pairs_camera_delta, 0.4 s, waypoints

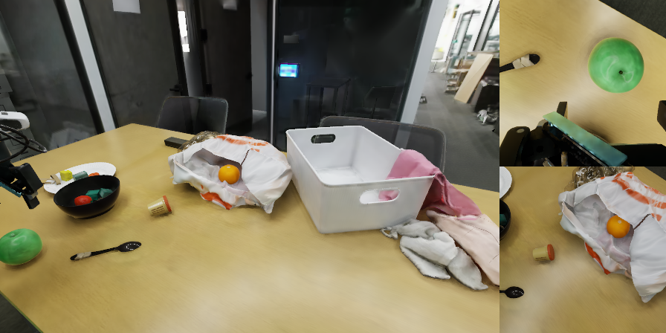R -522 90 548, 2 87 49, -100 0 3, 88. Camera 455, -3 -89 -46

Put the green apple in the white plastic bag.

position x=-26 y=+35 z=+0 rotation rx=-1.8 ry=+0.7 rz=-0.3
